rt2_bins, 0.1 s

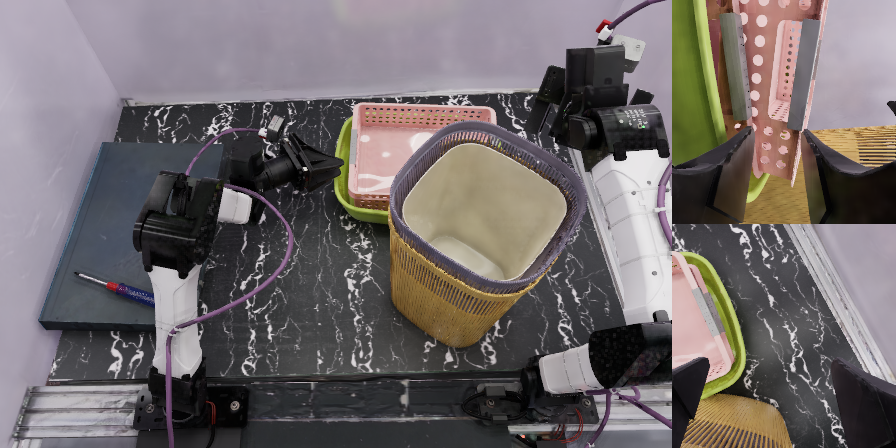R 353 -343 330, 71 -39 -58, -46 -89 3, 92. L 456 44 118, 50 -86 -11, -9 -18 98, 36. Camera -193 23 952, 52 2 -85, -1 -100 -3

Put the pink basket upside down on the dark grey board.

0 128 128 128 128 128 128 1 128 128 128 128 127 128 155
